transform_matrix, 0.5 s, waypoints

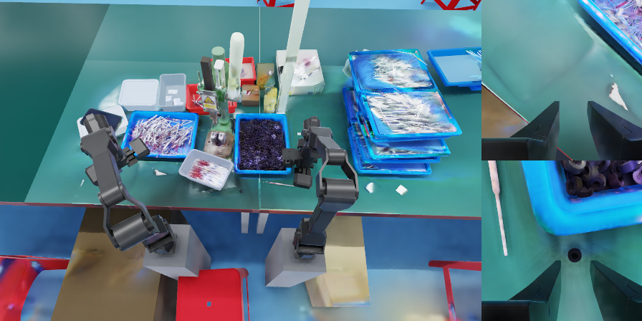R 280 -232 23, 1 7 -100, 99 -15 0, 22. L 217 374 139, 20 17 -97, 66 -75 0, 21. Camera -176 -29 941, 47 2 -88, 4 -100 0
right matrix: 0.152 0.988 0.008 0.280 0.986 -0.153 0.067 -0.232 0.067 -0.003 -0.998 0.023; gripper: 0.022
left matrix: 0.723 0.662 0.197 0.217 0.640 -0.749 0.173 0.374 0.262 0.001 -0.965 0.139; gripper: 0.021

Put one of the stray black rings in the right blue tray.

right matrix: 0.159 0.987 0.007 0.280 0.984 -0.159 0.077 -0.228 0.077 -0.005 -0.997 0.010; gripper: 0.023
left matrix: 0.723 0.662 0.198 0.217 0.639 -0.749 0.173 0.374 0.263 0.001 -0.965 0.139; gripper: 0.022
